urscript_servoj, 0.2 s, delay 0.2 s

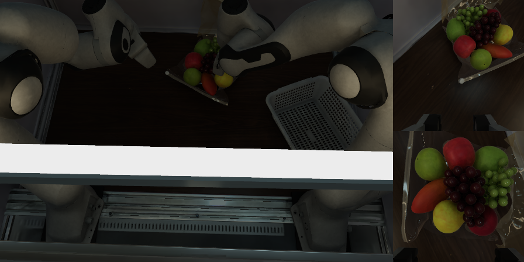R joints 22 12 13 -127 -19 145 28, 477 -92 192, 18 -5 -98, 90 -40 18, 64. L joints -31 -6 6 -148 -28 160 99, 455 201 235, 24 -30 -92, -80 -60 -2, 27. Camera -298 19 1150, 45 -1 -89, 3 -100 2
servoj([0.3771, 0.2146, 0.2206, -2.2205, -0.3308, 2.5254, 0.4824]) # right
rq_move(47) # right
servoj([-0.5365, -0.1089, 0.1112, -2.5833, -0.4906, 2.7967, 1.7279]) # left
rq_move(167) # left

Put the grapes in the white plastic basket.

servoj([0.4045, 0.2962, 0.2007, -2.1268, -0.3909, 2.4893, 0.5258]) # right
rq_move(48) # right
servoj([-0.5335, -0.1399, 0.1205, -2.6036, -0.4814, 2.7550, 1.7382]) # left
rq_move(165) # left
